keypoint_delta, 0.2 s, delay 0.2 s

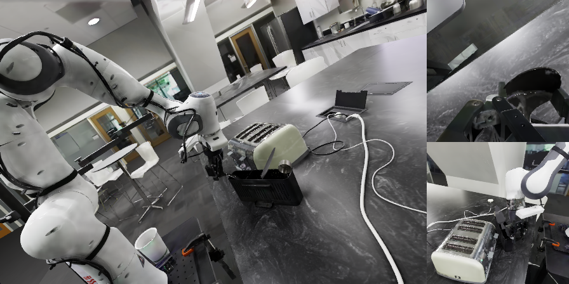R -180 370 755, -31 93 22, 41 -8 91, 54. Camera 512, -16 30 94, 88 48 0

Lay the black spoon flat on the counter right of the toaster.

R465383501522499534490506460
